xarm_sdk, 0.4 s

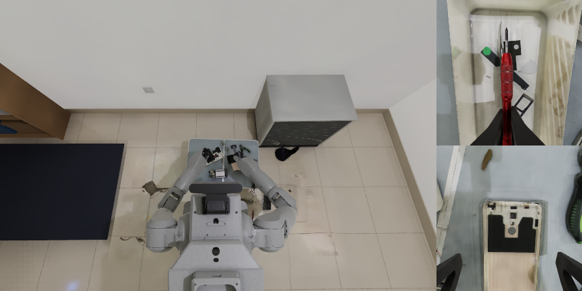R 515 -152 58, 25 6 -97, 26 -97 0, 89. L 525 42 41, 13 -22 -97, -88 -48 -1, 7. Camera 56 -3 1558, 36 -1 -93, 0 -100 1
right.set_servo_cartesian([514.7, -151.6, 58.1, 179.9, -14.9, 14.9])
right.set_gripper_position(842)
left.set_servo_cartesian([524.9, 42.1, 40.6, -179.3, -14.6, -61.5])
left.set_gripper_position(67)

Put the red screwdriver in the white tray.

right.set_gripper_position(847)
left.set_servo_cartesian([520.7, 37.1, 25.0, -180.0, -14.9, -61.6])
left.set_gripper_position(27)
